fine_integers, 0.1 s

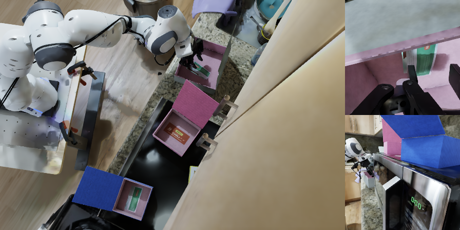R 685 227 63, 41 -21 -89, 49 87 2, 39. Camera 643 -263 1517, -2 17 -99, 99 14 0
68477,22660,6253,6832,25857,-1418,3866

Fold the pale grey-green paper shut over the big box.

67363,23006,13265,6593,26019,-1553,193
